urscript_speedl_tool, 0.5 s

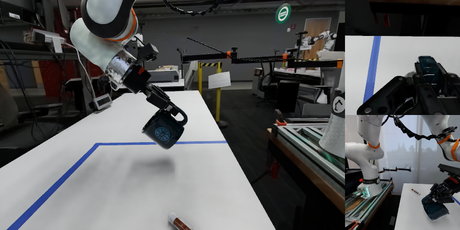R 0 144 540, 73 68 -2, -3 0 -100, 26. Camera 310, -1 28 96, 100 4 0

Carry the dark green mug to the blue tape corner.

speedl(in_tool([-0.040, -0.051, -0.056, 0.55, 0.26, -0.38]), a=5)
rq_move(255)
